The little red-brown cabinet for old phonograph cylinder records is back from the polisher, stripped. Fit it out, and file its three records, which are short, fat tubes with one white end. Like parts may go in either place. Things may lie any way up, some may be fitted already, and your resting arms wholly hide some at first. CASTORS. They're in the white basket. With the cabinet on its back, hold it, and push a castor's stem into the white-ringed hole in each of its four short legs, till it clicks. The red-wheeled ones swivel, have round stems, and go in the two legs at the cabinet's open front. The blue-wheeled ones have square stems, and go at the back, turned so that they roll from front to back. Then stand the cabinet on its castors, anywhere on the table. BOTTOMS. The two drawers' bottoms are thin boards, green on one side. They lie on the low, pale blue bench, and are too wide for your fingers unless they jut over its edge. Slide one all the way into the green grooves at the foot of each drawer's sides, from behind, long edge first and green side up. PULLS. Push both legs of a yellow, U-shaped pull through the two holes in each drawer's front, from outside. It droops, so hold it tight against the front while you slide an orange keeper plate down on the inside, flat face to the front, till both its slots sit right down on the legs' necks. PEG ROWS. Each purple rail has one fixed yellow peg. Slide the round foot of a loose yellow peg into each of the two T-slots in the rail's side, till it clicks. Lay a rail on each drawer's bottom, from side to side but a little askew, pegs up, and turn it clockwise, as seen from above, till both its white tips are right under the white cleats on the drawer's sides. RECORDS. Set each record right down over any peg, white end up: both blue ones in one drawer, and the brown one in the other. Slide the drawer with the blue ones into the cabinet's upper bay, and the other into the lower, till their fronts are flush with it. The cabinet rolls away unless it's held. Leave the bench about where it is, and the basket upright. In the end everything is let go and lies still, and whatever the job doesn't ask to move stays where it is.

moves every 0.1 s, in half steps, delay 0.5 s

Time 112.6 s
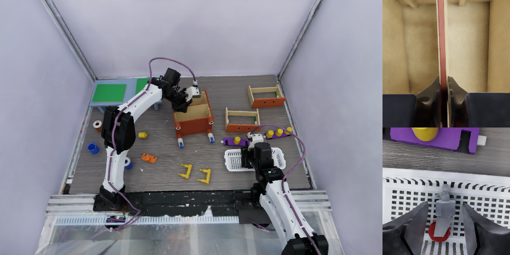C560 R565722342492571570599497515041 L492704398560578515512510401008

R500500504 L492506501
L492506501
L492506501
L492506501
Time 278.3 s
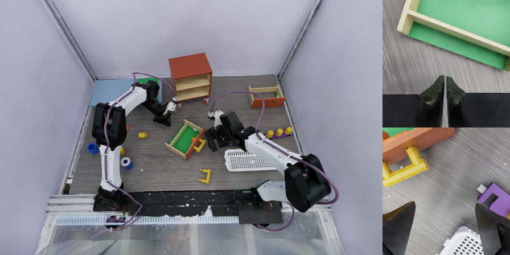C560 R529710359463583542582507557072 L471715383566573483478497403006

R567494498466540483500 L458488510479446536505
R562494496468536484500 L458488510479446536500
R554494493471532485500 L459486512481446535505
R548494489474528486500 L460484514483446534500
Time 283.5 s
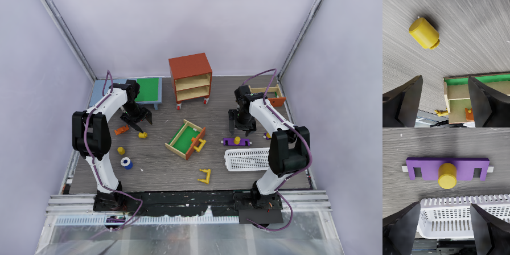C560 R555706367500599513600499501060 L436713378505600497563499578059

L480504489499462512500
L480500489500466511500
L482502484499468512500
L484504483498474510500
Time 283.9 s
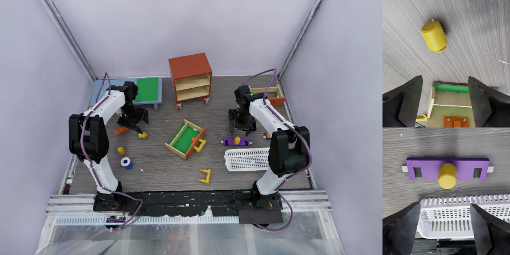C560 R555706367500599513600499501060 L433712377500600499540501592059

L488504488497482508500
L491504491496490506500
L493506490496494506500
L492506488496498506500
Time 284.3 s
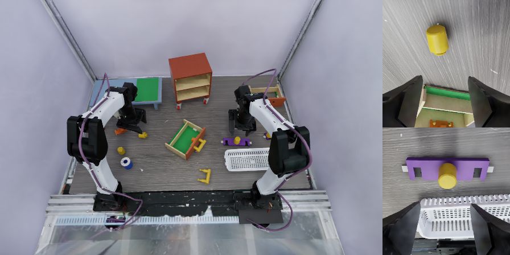C560 R555706367500599513600499501060 L432712376497600499524502597059

L492506488496498506500
L495504489
L497502493
L499500494
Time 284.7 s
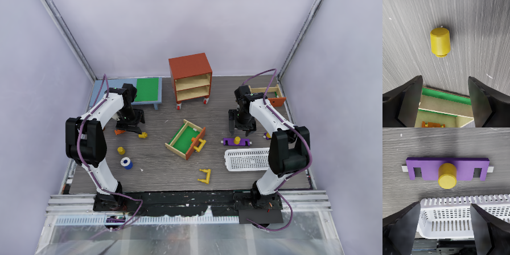C560 R555706367500599513600499501060 L431712375495600500516501599059

L501500493
L502500495
L502500495
hold
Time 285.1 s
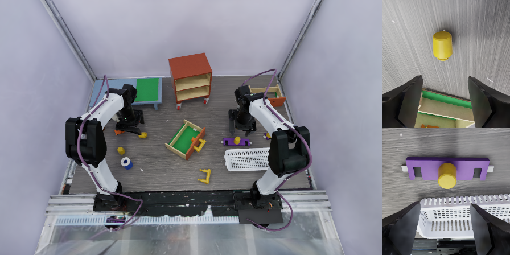C560 R555706367501599513600499501060 L430712375493600499514502599059

hold
hold
hold
hold
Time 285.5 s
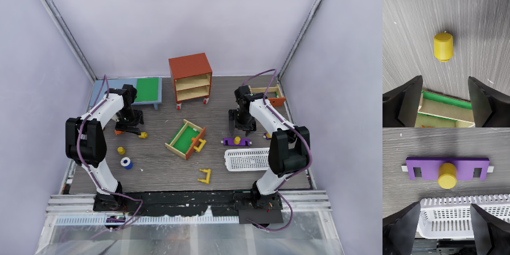C560 R555706367501599513600499501060 L429712374492600499514503599059

R501510506502500499500 L496510506502498499500
R502520510504500500500 L492520510
R500532515 L493530514505498498500
R498536521507500501500 L493538523508498499500
R499540522506500499500 L494544525508498499500
R499542518 L494546525508498499500
R500540515 L493548523
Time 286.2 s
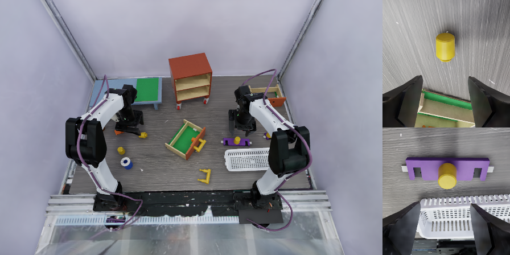C560 R555707367500599513600499501060 L429713374492600497514504599059

R501536513 L493552519502498499500
R501524513 L493542519
R501520513 L492542517
R502518510502500499500 L492540512
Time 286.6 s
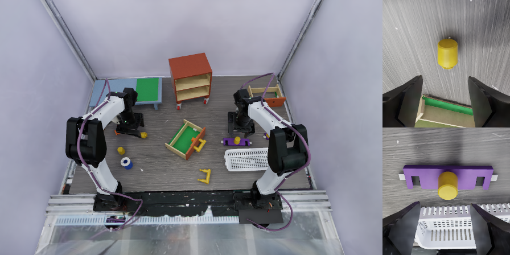C560 R555712368500599514600500501060 L429717373492600498514503599059

R503518507 L492540510
R503520503 L493540510
R504520500499500498500 L493540508497498499500
R504520498497500499500 L494540505
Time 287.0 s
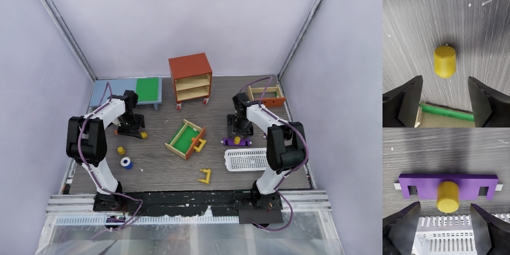C560 R555717368500599515600500501060 L429721374492600500514501599059

R504516500 L494536505496498500500
R503512503 L493530508
R503506503 L493524510
R502504504 L493522510
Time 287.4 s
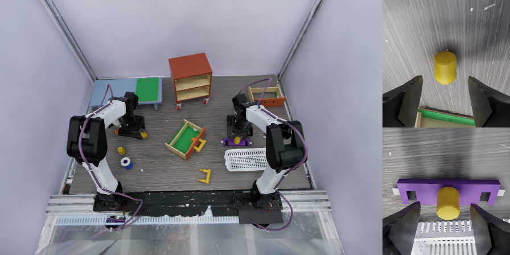C560 R555720368500599515600500501060 L429723374492600500514501599059

R502504504 L494520511
R502504504 L494520511
R503502501 L495518509
R503502501 L498508510
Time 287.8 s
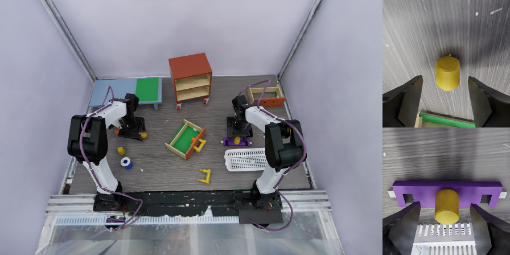C560 R555722368500599513600500500060 L429726373492600499514502599059

L501500508
L502496505
L502496504
L501496502
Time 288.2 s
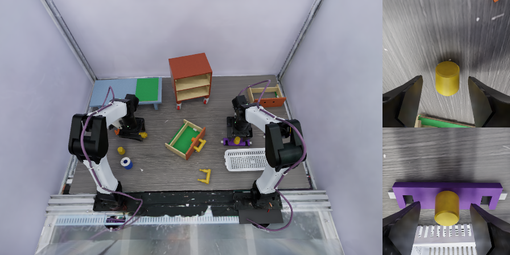C560 R556722368500599514600500500060 L428728373492600497513504599059

hold
hold
hold
hold
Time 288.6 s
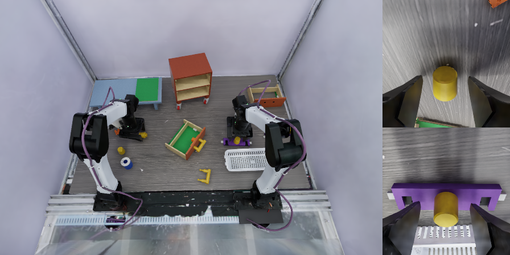C560 R556722368500599514600499501060 L428729374492600498512503599059

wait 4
R500500500500500500460 L501498502500500500460
R500498500500500500460 L501498502500500500460
R500500500500500500460 L500500500499500498460
R500498500500500500472 L501500497499500498472
R500498500500500500472 L501502497499500498472
R500498500500500500472 L501502497498500501472
R501470493497500499490 L502472490496502500490
R502440484493500499490 L502442484494504501490
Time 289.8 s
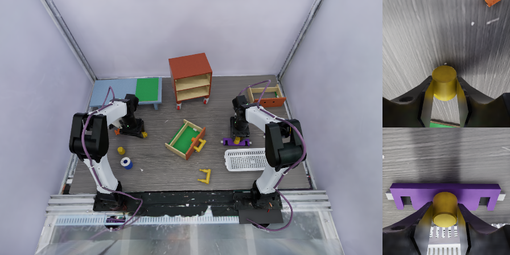C560 R556722368500599514600499501029 L428728375492600498513503599029

R497412493500500500490 L511426486501520497490
R488388508510500502490 L519420489508534494490
R465390514530500508490 L527436486514546492490
R446402511543500511490 L534452487515554489490
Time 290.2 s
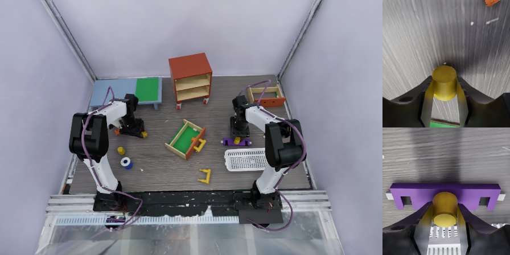C560 R556722368501599513600499501029 L428728375493600498513503599029

R425416508551500516490 L536468488516558491490
R414428513555502519490 L541478488518562492490
R417434516557504520490 L540484486520564491490
R419434519562506520490 L538486483521564493490
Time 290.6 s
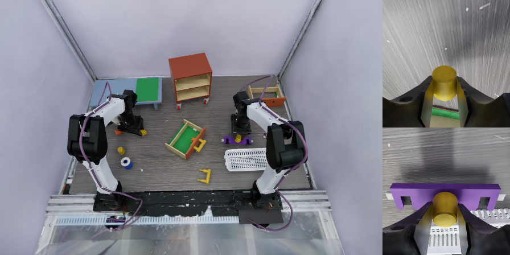C560 R556714368501599513600499501029 L428720375494600499520502598029

R422430518565506523490 L536486484521564493490
R422424518568506524490 L537486485522564495490
R423418519569506526490 L538486487524562494490
R421416520570506528490 L538486487524562494490
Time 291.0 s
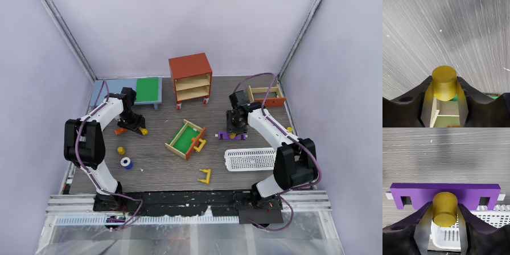C560 R546703366493594533600505505029 L432716374498600506543496590029

R421412518570506530490 L537486485524560496490
R422410518571508531490 L538486487526560495490
R423404515572506533490 L538486487526560495490
R423400513571506536490 L536486488526560495490
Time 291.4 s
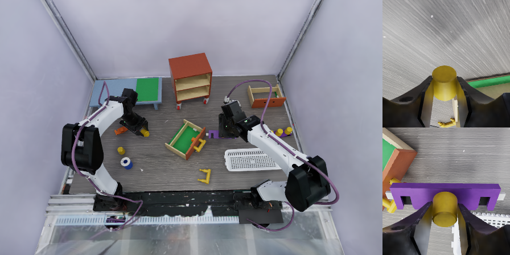C560 R535698363485582555599511511029 L436714372504599512567489574029

R425400508569506537490 L537486490527560497490
R425398503570504539490 L539488489527560497490
R435402501562504536490 L539488489529560496490
R444406501557506534490 L539486489529558496490
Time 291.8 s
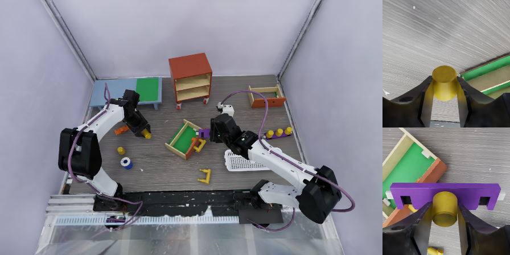C560 R524693360476564573597515519029 L440712370509598518583483552029

R454414505549506531490 L537486490531558497490
R460426503545506526490 L540484491531558497490
R467436500537504523490 L540486491531558497490
R471438498534504522490 L541486493533558496490
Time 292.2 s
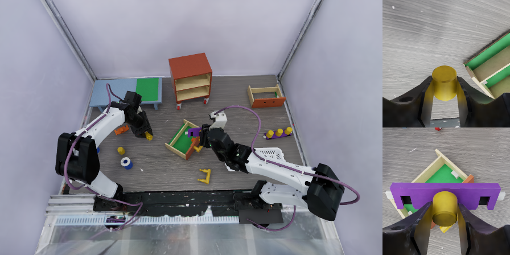C560 R512688357467540585594518528029 L444710368515596523594479527029

R474444496527504521490 L541486493533558496490
R479454496523502516490 L540486491533558496490
R485464496516502515490 L541482493536558497490
R489472496512502512490 L541484493536558497490
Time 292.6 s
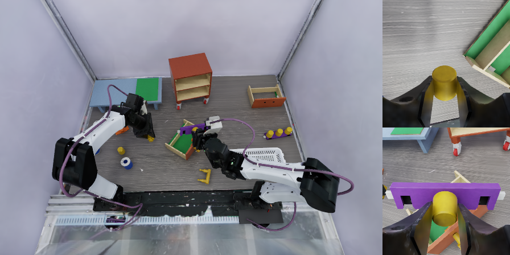C560 R505684355463520591592519534029 L448708366522594528597477500029

R494476496509500509490 L541484493535556495490
R494478496507500510490 L540486495533552496490
R496480495504500509490 L536488497529544496490
R494480496504500509490 L532490494524536496490
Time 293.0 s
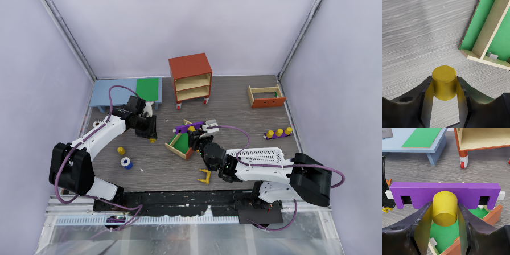C560 R501681355462509592592518536029 L452707364529591532594480474029

R494480496504500509490 L531492490521530493490
R494480496504500509490 L528492485519526494490
R496482495504500509490 L527492488516522493490
R497486497503500507490 L525492493514516492490
